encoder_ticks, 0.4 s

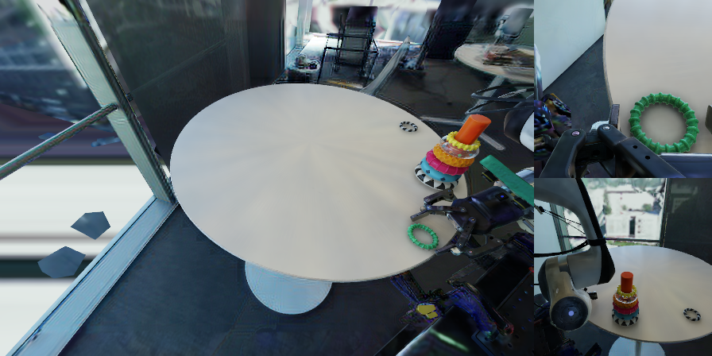R joints -14 16 -7 -160 87 122 6, 322 62 13, 28 77 -57, 94 -34 1, 81. Camera 279 494 462, 60 -34 -72, -50 -87 0
1892,2228,1973,223,3042,3441,2112,81

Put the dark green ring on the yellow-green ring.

1892,2229,1973,225,3042,3445,2112,78
